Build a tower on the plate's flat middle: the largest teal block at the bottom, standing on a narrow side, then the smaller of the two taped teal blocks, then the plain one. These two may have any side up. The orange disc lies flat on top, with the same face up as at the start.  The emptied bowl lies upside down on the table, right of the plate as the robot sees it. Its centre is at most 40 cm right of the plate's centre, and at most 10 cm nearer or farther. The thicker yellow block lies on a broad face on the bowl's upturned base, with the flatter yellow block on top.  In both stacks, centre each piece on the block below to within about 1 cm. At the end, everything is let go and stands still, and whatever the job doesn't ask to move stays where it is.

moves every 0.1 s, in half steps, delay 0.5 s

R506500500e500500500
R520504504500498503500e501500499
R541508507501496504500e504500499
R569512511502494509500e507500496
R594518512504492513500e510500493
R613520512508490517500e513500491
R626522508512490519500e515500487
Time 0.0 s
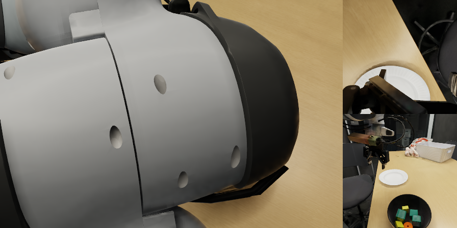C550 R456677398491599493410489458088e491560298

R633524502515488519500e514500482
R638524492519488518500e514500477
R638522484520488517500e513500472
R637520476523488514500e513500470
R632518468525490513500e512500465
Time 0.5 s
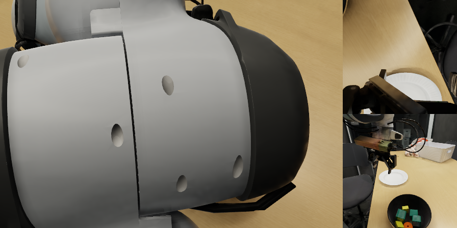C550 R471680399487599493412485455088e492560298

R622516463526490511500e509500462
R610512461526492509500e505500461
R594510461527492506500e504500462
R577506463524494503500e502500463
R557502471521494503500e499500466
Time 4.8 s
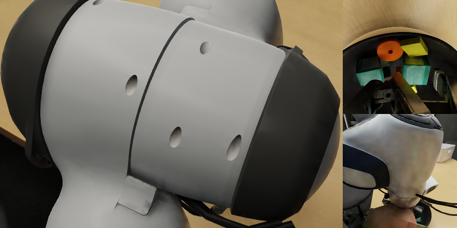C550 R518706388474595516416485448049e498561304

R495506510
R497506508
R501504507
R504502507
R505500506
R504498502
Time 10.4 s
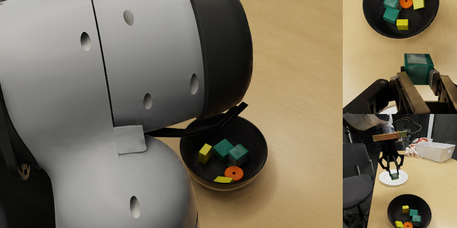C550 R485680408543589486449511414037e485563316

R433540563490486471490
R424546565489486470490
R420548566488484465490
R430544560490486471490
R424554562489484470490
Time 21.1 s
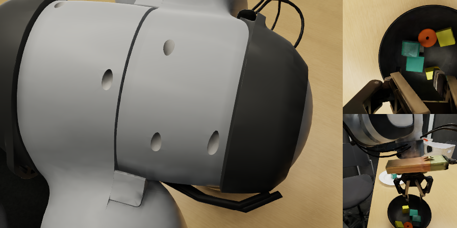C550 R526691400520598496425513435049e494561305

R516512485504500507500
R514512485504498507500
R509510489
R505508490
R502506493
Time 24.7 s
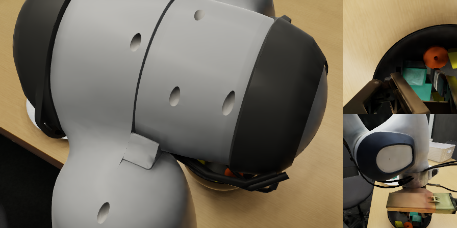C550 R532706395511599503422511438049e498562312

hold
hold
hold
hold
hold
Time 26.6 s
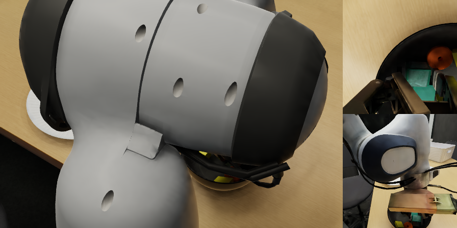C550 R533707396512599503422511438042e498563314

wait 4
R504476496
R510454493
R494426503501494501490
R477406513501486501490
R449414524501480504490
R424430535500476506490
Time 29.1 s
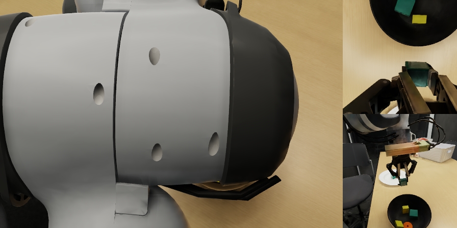C550 R498684411510599503447508416033e491561304

R403510560494474511490
R400514560494474511490
R400516560494474511490
R412518555494476511490
R412524555494476511490
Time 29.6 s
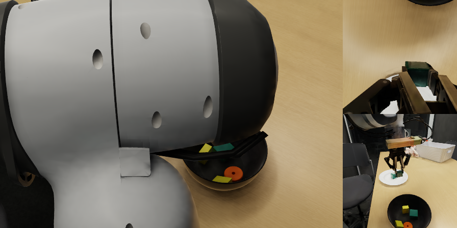C550 R481682418508600502460505408033e489562311

R409528554494476511490
R428526546495480510490
R431532543495482510490
R435538542495482510490
R447534534495484510490
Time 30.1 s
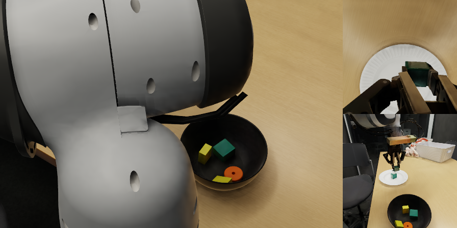C550 R466682426506600501474503404033e486564320

R454542530497484508490
R463544528497484508490
R469544525497486508490
R475544523500490508490
R477540523500492508490
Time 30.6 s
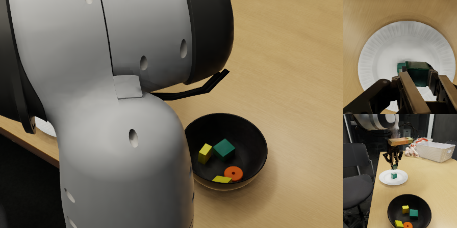C550 R454685432504600500483501401033e484567328

R482538522501494507490
R482532522502494509490
R483532520504494507490
R485532519504496507490
R486528518503496506490
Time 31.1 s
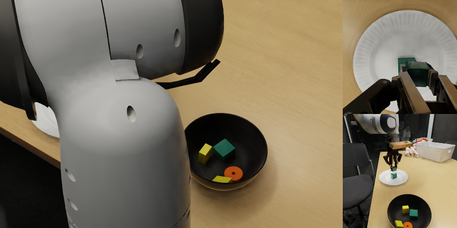C550 R451691433503600498489498401033e483570333

R486526518503496506490
R486524518503496506490
R486520518503496506490
R486518518503496506490
R488516519504496507490
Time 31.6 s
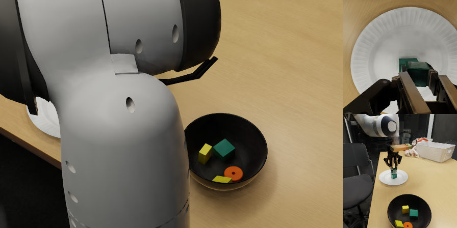C550 R450695433503600497490498401033e482571336

R488514519504496507490
R488514519504496507490
R491514514503496506490
R492510509
R495504507
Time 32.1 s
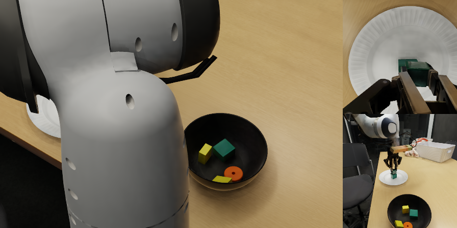C550 R450696433503600497490497401033e482572337

R497500503
hold
hold
hold
hold
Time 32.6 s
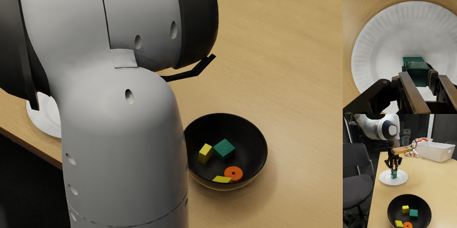C550 R449698435500600499492499400033e482573338

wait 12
R500498497500500500518
R500498497500500500518
R500498497500500500518
R500498497500500500511
hold
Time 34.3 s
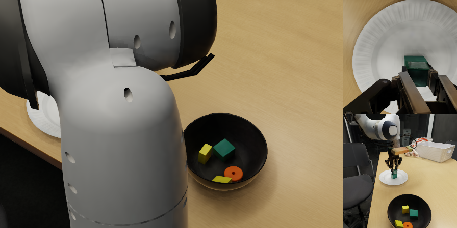C550 R448698436500600499492499400033e482573338

hold
hold
hold
hold
hold
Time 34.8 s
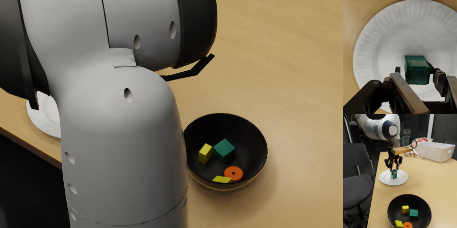C550 R448698436500600499492499400051e482573338

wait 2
R500476500
R500452500
R526432487500492497500
R551420476500484494500
R576436465500478494500
R592456456500476494500
R600476450502474493500
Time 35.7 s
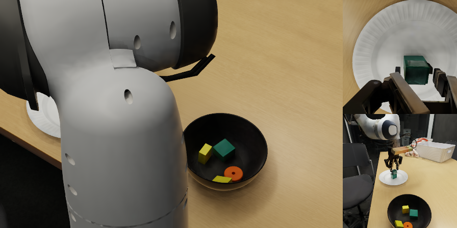C550 R449697436500600499492499400051e482572337

R574490460502482496500
R573494462502480496500
R576496465503478495500
R586496464506476495500
R568496474506482495500
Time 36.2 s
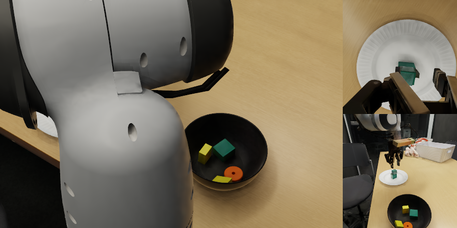C550 R458686432502600500502500400051e484567328

R574496472506480495500
R578496470507478493500
R591498467507474493500
R574498477506480492500
R576500475506480492500
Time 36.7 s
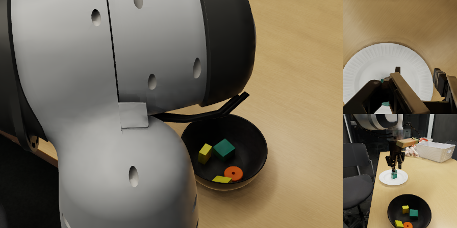C550 R471685424504600500513500401051e487564319

R581500473508476491500
R592502468508474491500
R575502476506480492500
R576502475506478492500
R581504473506476489500
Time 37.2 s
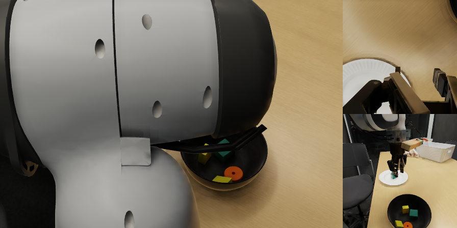C550 R483685418505600502524501403051e489562312

R592506468506474489500
R574504477506480492500
R575506476506478492500
R579508475508476491500
R585512472506476489500
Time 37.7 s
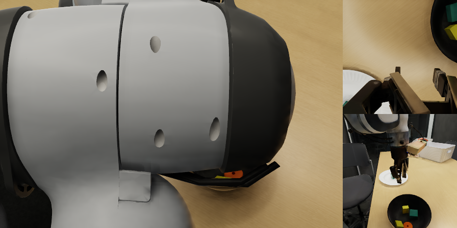C550 R496686412507600505536502407051e491561305

R574510477505480490500
R563514481505482490500
R552516489505482490500
R549518491503484492500
R544516493503484492500
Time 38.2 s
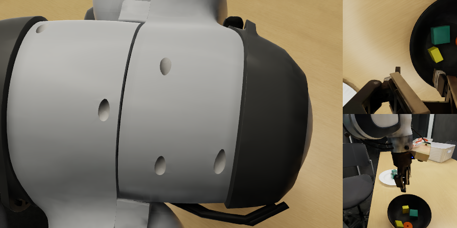C550 R508688406508599508547503412051e493560301

R541514498505486493500
R537512499503488495500
R535512501502490493500
R534512502502490493500
R535512503502490493500
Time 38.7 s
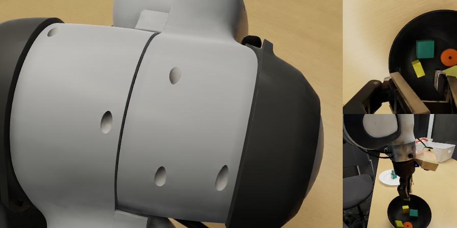C550 R517692401510599511555504416051e494560299

R532514503502492493500
R529512506502494493500
R526508509500494494500
R522506510500494494500
R523506511500496494500
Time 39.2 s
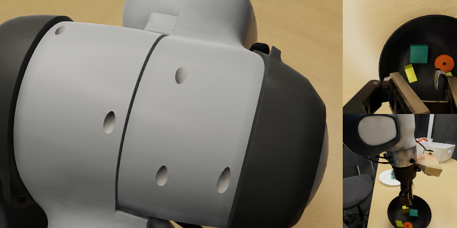C550 R520694399510599512559504419051e495560299

R521506511500496494500
R521506511500496494500
R518506511
R514504509
R509502510
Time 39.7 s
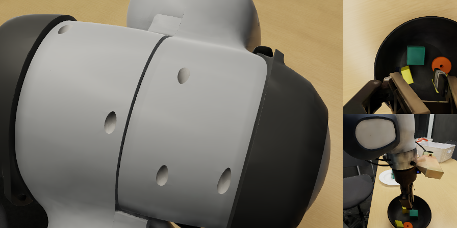C550 R521694398510599513560504420051e495560299

R505500509
R501498507
R500498503
hold
hold
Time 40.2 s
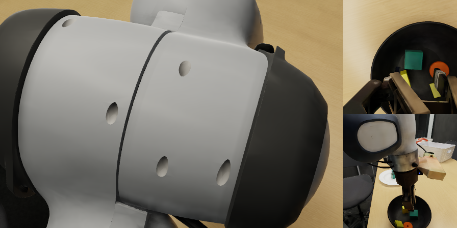C550 R524695399512598513561503421051e495560300

hold
hold
hold
hold
hold
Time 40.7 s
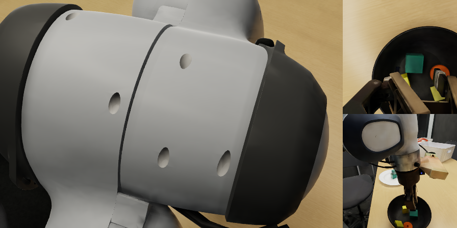C550 R524695400512598513562503421051e495561302

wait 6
R499510499
R500520500
R504536502
R505550503499500501500
R505546506
R505546509
R506542513
R508538515
R509532513
R509530513
R509526513
R509526513
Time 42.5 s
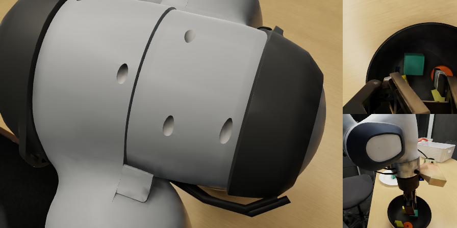C550 R524701399512599511562502421051e496561307

R509520513
R509518513
R511516512
R509514513
R509512513
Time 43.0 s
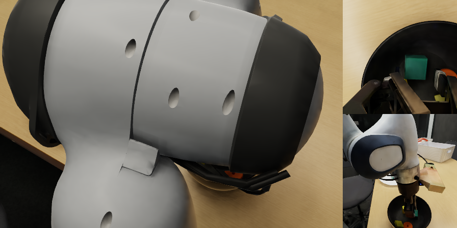C550 R525706400512599511562502421051e497562311

R508510512
R508508512
R508506512
R507506510
R504504507
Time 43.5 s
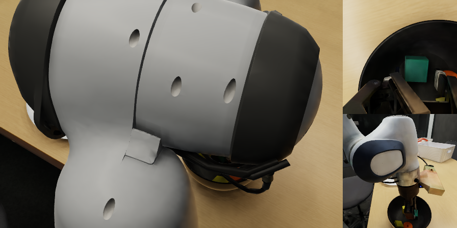C550 R525708400512599511562502421051e497562314

R501504504
hold
hold
R496498501
R496498501
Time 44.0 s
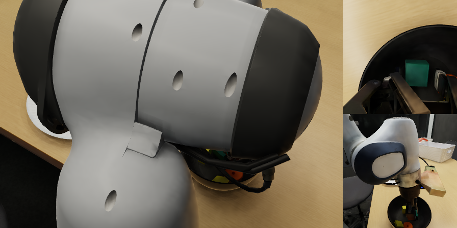C550 R526709401512599512561502421051e497563315

R494498500
R496498498
hold
hold
hold
hold
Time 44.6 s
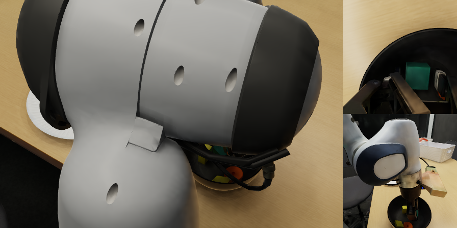C550 R526709401512598512562502421051e498563316

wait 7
R499498499500500500460
R499498499500500500460
R500498497500500500460
R500498497500500500462
R500498497500500500469
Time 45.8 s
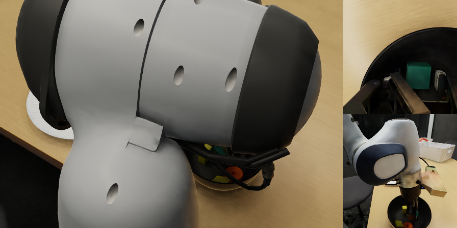C550 R526709401512599513562503421051e497563316

R500500497499500501469
R500500497499500501469
hold
hold
hold
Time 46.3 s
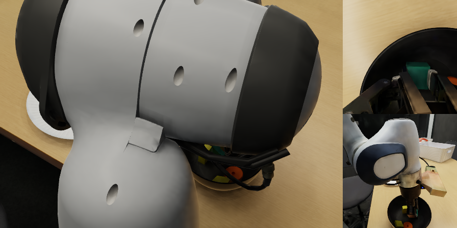C550 R526709402512598513562503421032e497563316

hold
R500476503
R500452508
R489418518501506499490
R479390524501514499490
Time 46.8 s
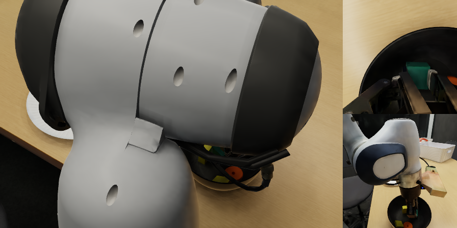C550 R526709401511599512561503421032e497563315

R447384537500524500490
R420388545499532501490
R408414550500532503490
R408440550499532501490
R417460548499530501490
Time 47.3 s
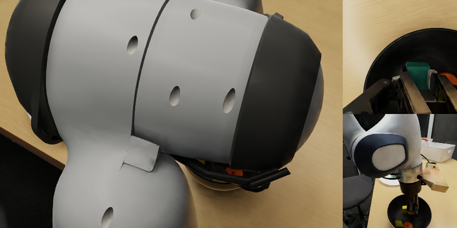C550 R525703401511599511561502421032e496562311

R445480538497524500490
R445486541499524499490
R441488545497526500490
R426488553497528500490
R442496546499522501490
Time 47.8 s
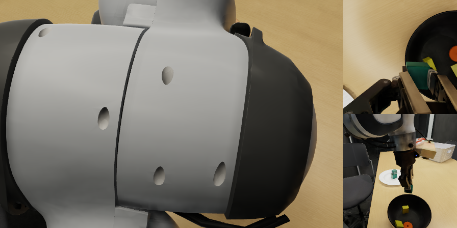C550 R510685408511599509549503413032e493560300

R438500550499524501490
R435504553497526500490
R423504558497528500490
R439506552497522500490
R435510553497524500490
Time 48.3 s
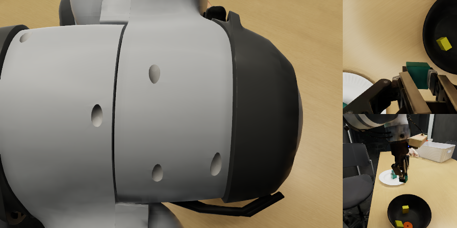C550 R498680412511599507539502408032e491560301

R430510554496526501490
R419510559496528501490
R436512552499522501490
R433516554499524501490
R429518556497526500490
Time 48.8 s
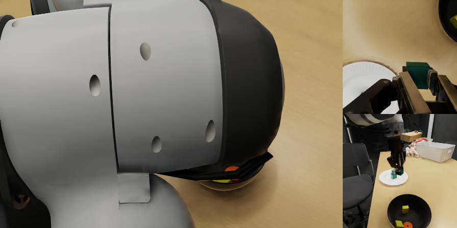C550 R485678417511599506528502404032e489561306

R425518557496526501490
R414522560496528501490
R412528563496528501490
R433528554497524500490
R435534553499524501490
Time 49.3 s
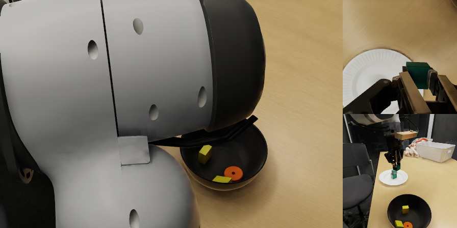C550 R473678422510599503517502402032e487562313

R441538551499524501490
R454534544499520499490
R459540542499518499490
R467544538499518499490
R473544535499518499490
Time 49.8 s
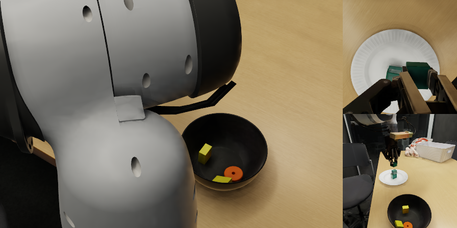C550 R458679428509600501505500400032e484565322

R481546533499514499490
R490544531500510497490
R493540528501508499490
R496536528503508497490
R496534528504508499490
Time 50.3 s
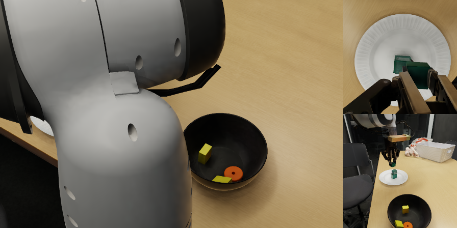C550 R450683431508600499497499400032e482568329

R497536530506506497490
R497534530506506497490
R497532530506506497490
R498530528506506497490
R498526528506506497490
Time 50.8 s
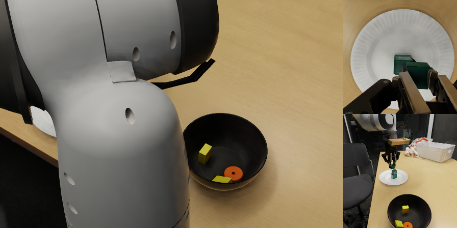C550 R449688431508600496495497400032e482569332

R500522527506506497490
R500522527506506497490
R500520527506506497490
R500520527506506497490
R502518523504504496490
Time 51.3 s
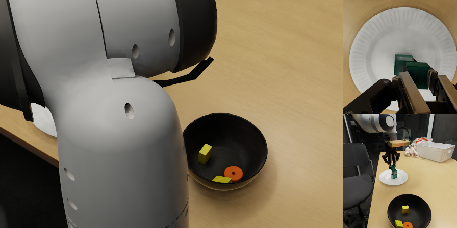C550 R449690432508600496494497400032e481570334

R502514520
R501506513
R501500507
R500496503
R501496499
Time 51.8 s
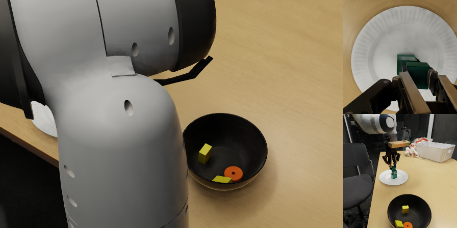C550 R448691433508600497493498400032e481571335

R502496496
R502498496
R500498494
R500498494
R500498494
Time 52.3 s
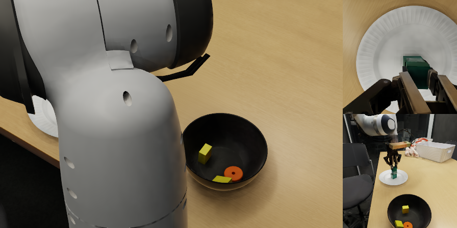C550 R448693436509600499492499400032e481572337

R500498494
R502498496
R503498495
R503498495
R503498495
R503498495
R503498495
R502498496
R502498496
R502498496
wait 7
R500500503500500500518
R500500503500500500518
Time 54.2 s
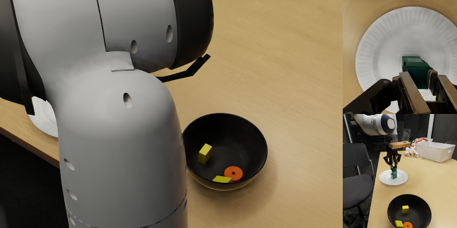C550 R448693435509600498492499400032e481572336

R499500501500500500518
R500500503500500500511
hold
hold
hold
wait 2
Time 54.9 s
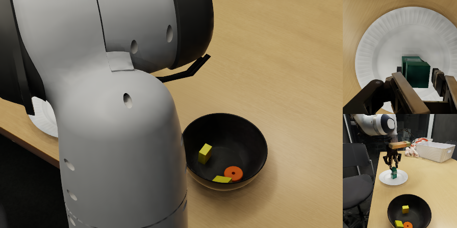C550 R449693435509600498492499400048e481572336

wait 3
R499476501
R497452503
R521434487501506504500
R544424471502510511500
R566442454502514514500
R581464438502516517500
R586482431502516517500
R557494444502510514500
R552500448505510514500
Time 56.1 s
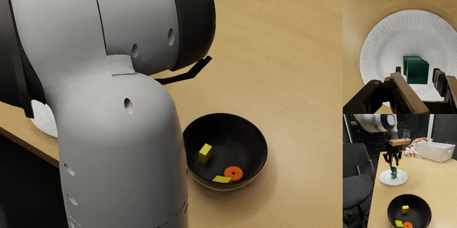C550 R450687436510600499491500400050e482570334

R554504449506512516500
R567506446507514520500
R552504456506510516500
R556504455508510515500
R556504455509512516500
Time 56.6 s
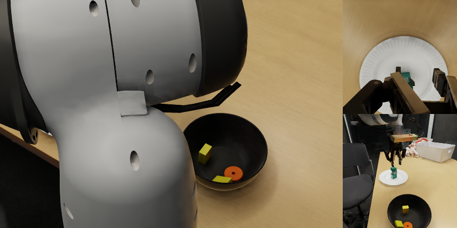C550 R464680428504600499481499402050e486565322

R565506450509514519500
R550504460508510515500
R555506459508510515500
R556508458511512515500
R566510454510514518500
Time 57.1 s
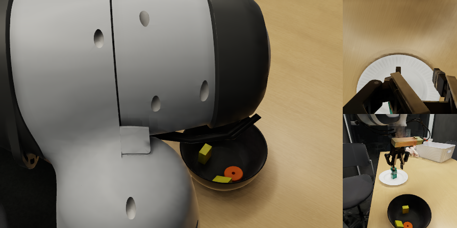C550 R476681421497600500474499404050e489562314

R550508463509512513500
R555508462509512513500
R556512461511512515500
R566516457510514518500
R550512466509512513500
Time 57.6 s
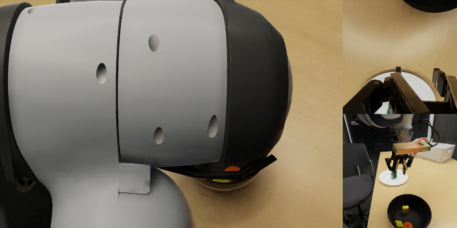C550 R488682414490599502466499406050e491561307

R553514466509512513500
R554516465511512512500
R559520464512514513500
R550518469511512512500
R541522474509512510500
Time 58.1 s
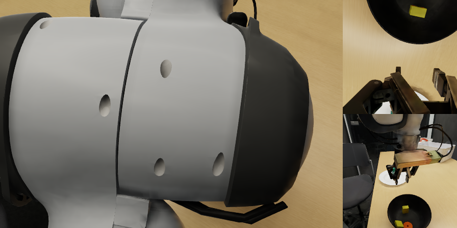C550 R500685406483598505459498409050e493560301

R532522482508510509500
R525524486509508508500
R525524489509508508500
R522524491508508506500
R522522494507506505500
